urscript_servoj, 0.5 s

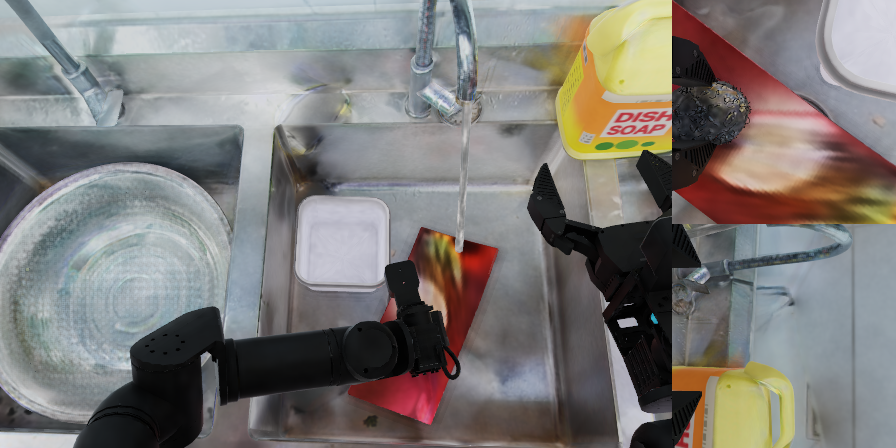R joints 6 -7 -11 -160 -18 73 2, 482 -229 249, 96 14 -25, 14 -99 -1, 108. L joints -47 14 -94 -82 129 -3 73, 335 -43 -198, 7 5 -100, 22 -97 -3, 46. Camera 153 -1 868, 36 9 -93, 4 -100 -9
servoj([0.0992, -0.1157, -0.1918, -2.7915, -0.3114, 1.2761, 0.0367]) # right
rq_move(0) # right
servoj([-0.8122, 0.2479, -1.6400, -1.4228, 2.2445, -0.0577, 1.2707]) # left
rq_move(145) # left

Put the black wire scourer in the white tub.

servoj([-0.9634, 0.3682, -1.6186, -1.6770, 2.3068, 0.1300, 1.3956]) # left
rq_move(174) # left
